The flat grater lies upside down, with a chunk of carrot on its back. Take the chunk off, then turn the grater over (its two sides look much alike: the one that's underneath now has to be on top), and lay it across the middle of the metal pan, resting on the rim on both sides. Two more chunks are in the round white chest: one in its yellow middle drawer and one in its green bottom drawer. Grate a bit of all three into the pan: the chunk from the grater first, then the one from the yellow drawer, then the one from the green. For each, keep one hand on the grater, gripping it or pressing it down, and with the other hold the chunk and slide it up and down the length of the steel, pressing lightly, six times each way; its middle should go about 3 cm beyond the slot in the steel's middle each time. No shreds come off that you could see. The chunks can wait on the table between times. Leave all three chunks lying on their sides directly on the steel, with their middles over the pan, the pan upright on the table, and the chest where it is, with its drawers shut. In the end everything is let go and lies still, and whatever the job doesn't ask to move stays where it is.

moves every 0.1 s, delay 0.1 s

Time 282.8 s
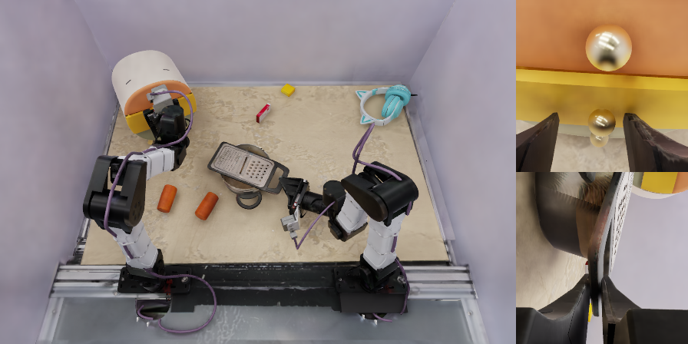C562 R516726366411522539480403510009 L420709416452524584587501549055

L497503509
L499503504
L498503503
L498503503
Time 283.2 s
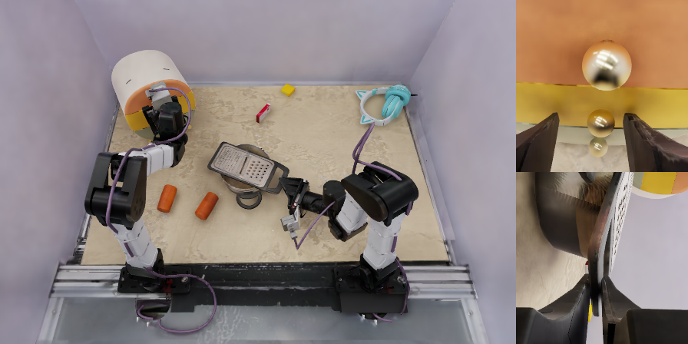C562 R516726366411522539480403510009 L419709418453524585587501548055

L498503503
L498503502
L497503501
L498503500
L498502500
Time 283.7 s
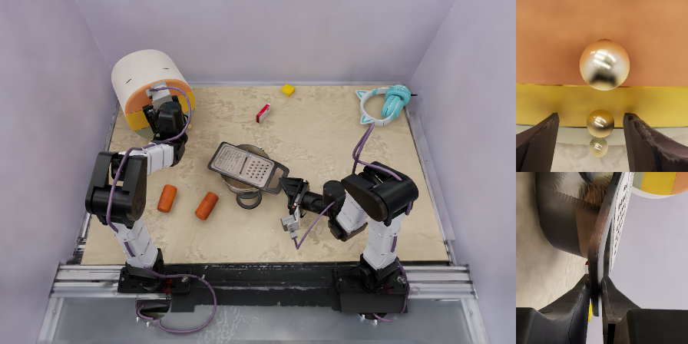C562 R516726366411522539480403510009 L419710419454525585588501548055

L499502500
hold
hold
hold
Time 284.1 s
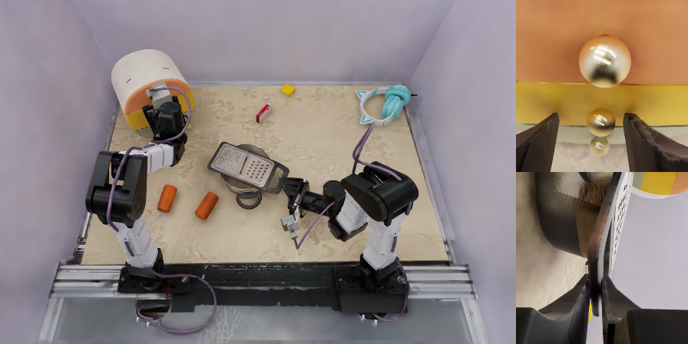C562 R516726366411522539480403510009 L419710419454525585588502547055

hold
L507500486500500500494
L515500472500500500494
L517523464500500500495
L517542460
L513546469
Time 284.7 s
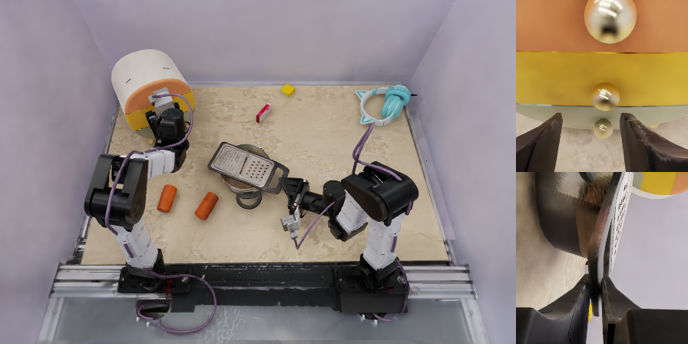C562 R516726366411522539480403510009 L421714413454526585588503547049

L508544476
L506525485503498499500
L505508491504498498500
L505499494504499498500
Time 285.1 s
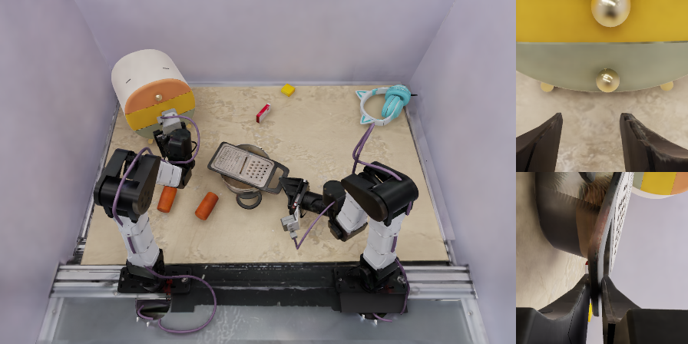C562 R516726366411522539480403510009 L423727408454526585588505546049

L504500493
L504503491
L503505490
L503506491
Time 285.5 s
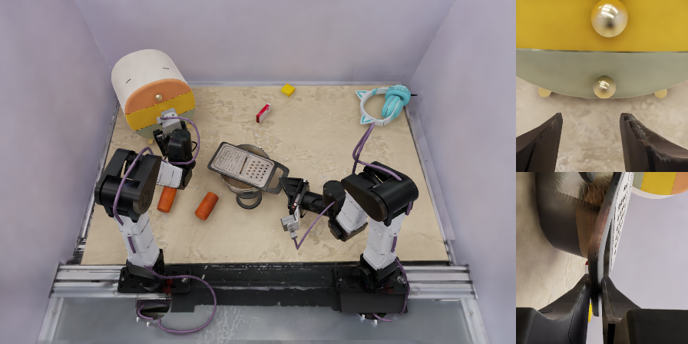C562 R516726366411522539480403510009 L424726408454523586588502547049

L502502494
L501499497
L500498498
L500498499
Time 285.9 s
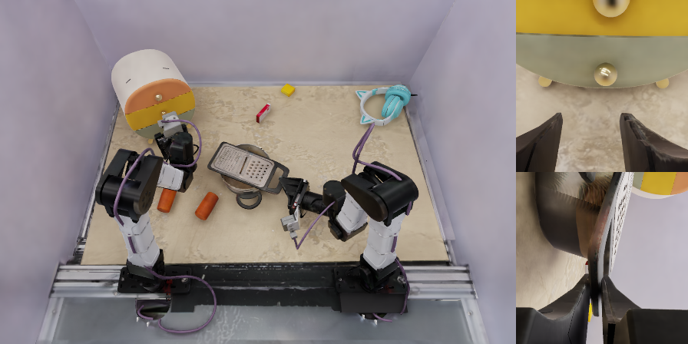C562 R516726366411522539480403510009 L424727406454525585588502547049

L500497500
L500497500
hold
hold
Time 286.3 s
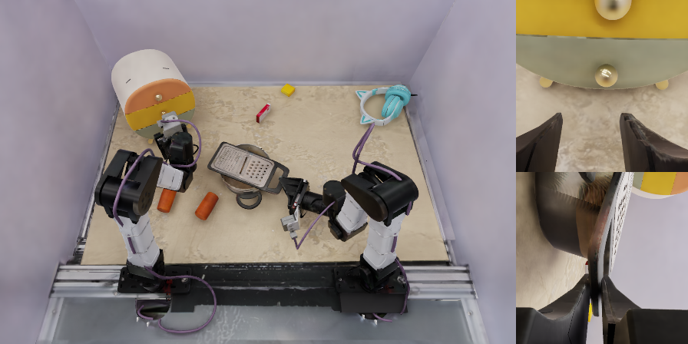C562 R516726366411522539480403510009 L424726406454524585588502548049

L500502500
L500503500
L500502500
hold
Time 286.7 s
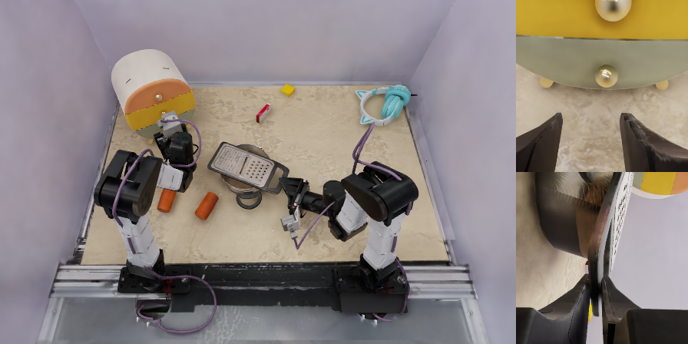C562 R516726366411522539480403510009 L424726406453524585588502548049

hold
L499503511499498500500
L498504521500497500500
L494505528500497500500
L489508531500497500500
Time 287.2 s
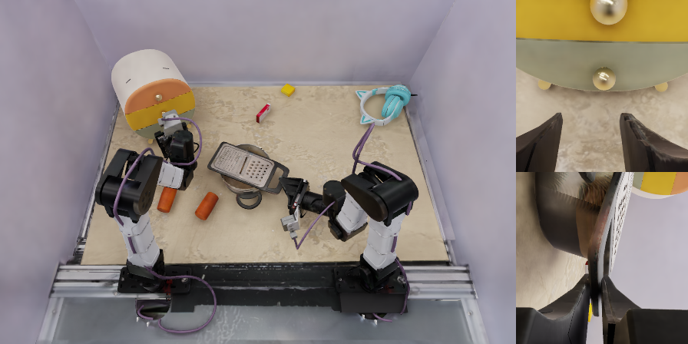C562 R516726366411522539480403510009 L425726408453525585588502548049

L486510526
L484510525
L490507519
L496505514
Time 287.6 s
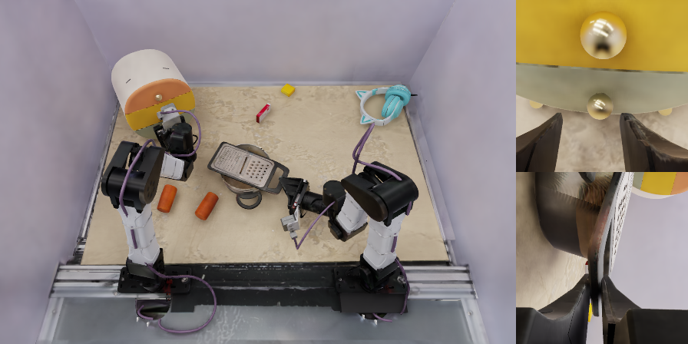C562 R516726366411522539480403510009 L421728415450524583586502552049

L499503509
L500502508
L500502508
L499502508
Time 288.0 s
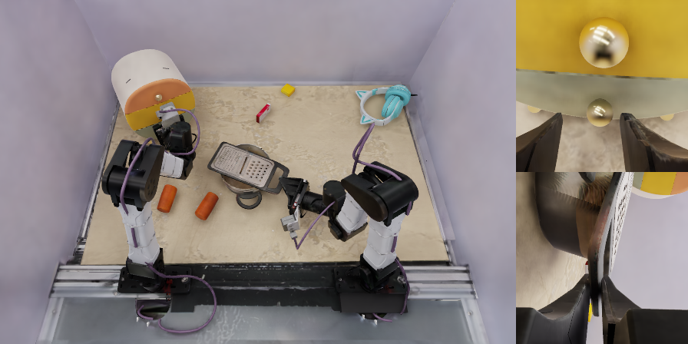C562 R516726366411522539480403510009 L420729416450525583586502551049

L499502507500501501460
L498503504499501501460
L499502502500501501464
L499501501500500500479
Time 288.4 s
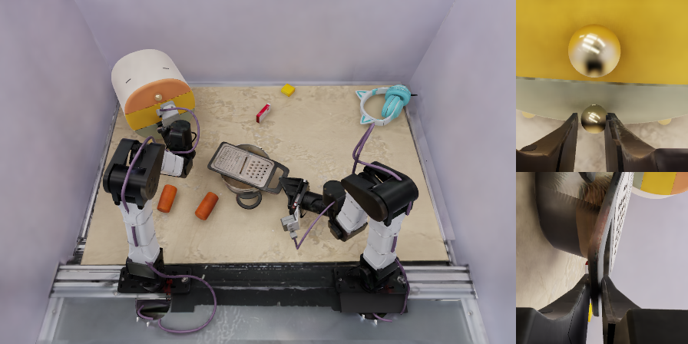C562 R516726366411522539480403510009 L420729417451525583586502551022

L500500501500500500479
L500501501500500500479
L506501489
L513501477
L520502464
L525502453
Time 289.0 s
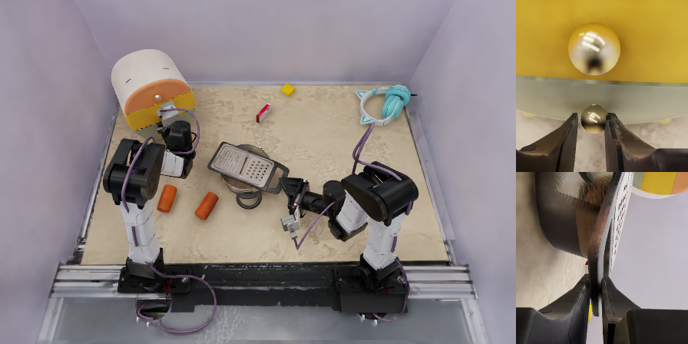C562 R516726366411522539480403510009 L421729416451524584586501551022

L521501461
L522502461
L521503461
L519503463
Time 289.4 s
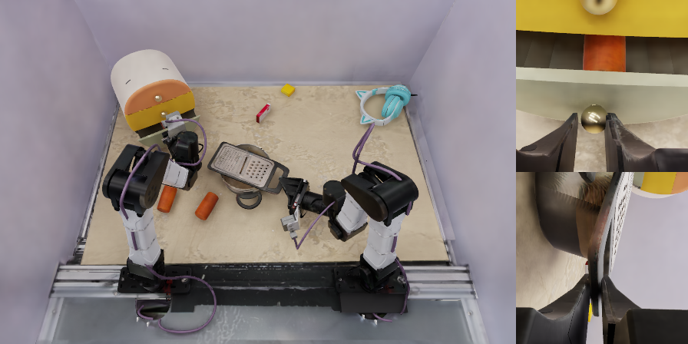C562 R516726366411522539480403510009 L426729407450523583586501551022

L518503463
L516503467
L516503467
L515504470
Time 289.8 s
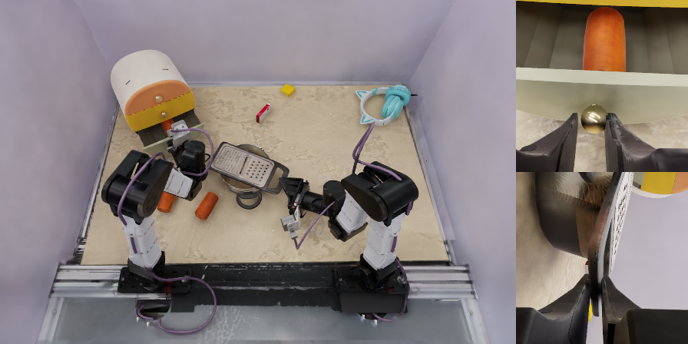C562 R516726366411522539480403510009 L431729399449523583586501552022

L511504476
L510504478
L509503479
L509504478497501500490
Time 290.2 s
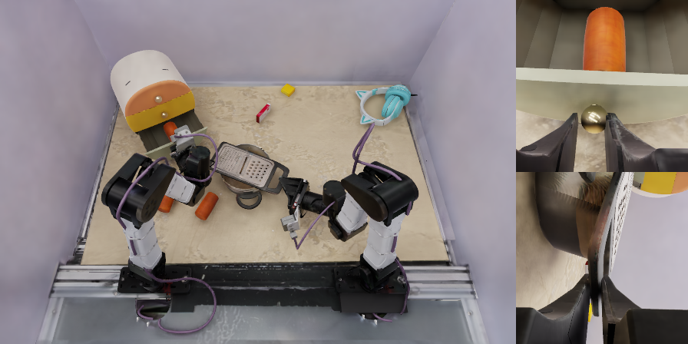C562 R516726366411522539480403510009 L434729395449522583585501552022

L509504478497502500490
L508504479497502500490
L508504479
L507504481
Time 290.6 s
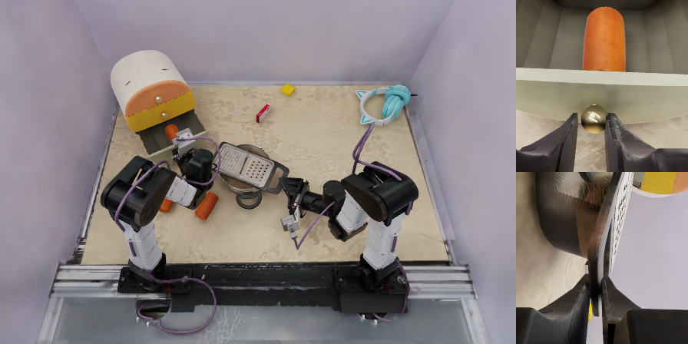C562 R516726366411522539480403510009 L435729393449522583585501552022

L506504483
L504504486
L504504487
L504504487
